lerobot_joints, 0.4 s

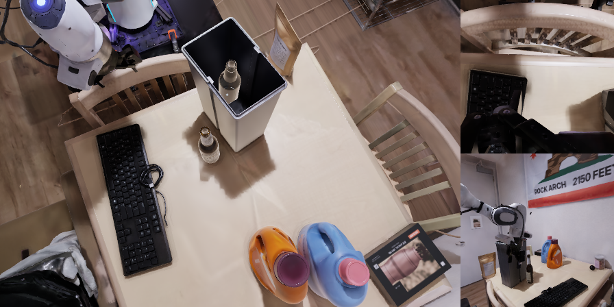R joints -4 -16 -11 -136 -1 110 -16, 394 -108 263, -17 7 -98, 0 100 7, 88. Camera 897 -20 1023, -25 11 -96, 42 91 -1
{"j1.pos": -4.1, "j2.pos": -15.8, "j3.pos": -11.4, "j4.pos": -135.5, "j5.pos": -1.4, "j6.pos": 110.1, "j7.pos": -15.9, "grip.pos": 100}

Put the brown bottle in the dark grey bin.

{"j1.pos": -1.4, "j2.pos": -13.2, "j3.pos": -11.4, "j4.pos": -133.0, "j5.pos": 0.2, "j6.pos": 111.9, "j7.pos": -24.6, "grip.pos": 100}
